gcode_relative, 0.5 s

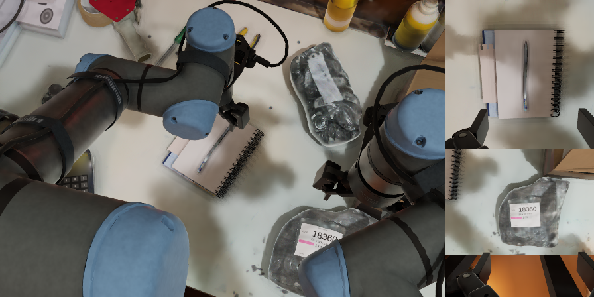R 339 -109 370, 0 0 -100, 1 -100 0, 87. L 481 184 195, 0 -1 -100, -21 -98 1, 87. Camera 70 14 1135, 35 13 -93, 35 -94 0

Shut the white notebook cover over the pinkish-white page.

M2
